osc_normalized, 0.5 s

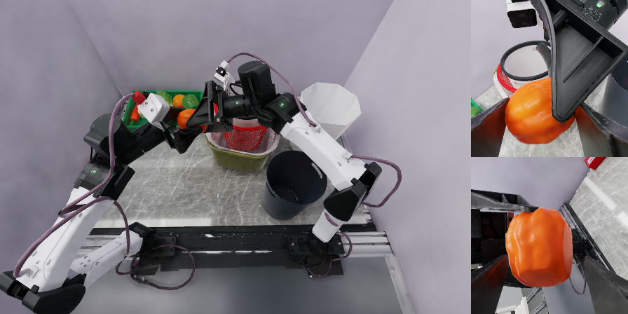R 259 93 401, 13 94 -32, 44 -34 -83, 88. L 256 114 423, 65 -76 4, -75 -65 -10, 75. Camera -124 6 864, 51 -2 -86, -1 -100 2

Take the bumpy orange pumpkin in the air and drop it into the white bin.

[0.014, 0.088, -0.025, -0.004, 0.002, 0.001, -0.99, 0.000, 0.000, -0.005, 0.002, 0.004, 0.000, 0.23]
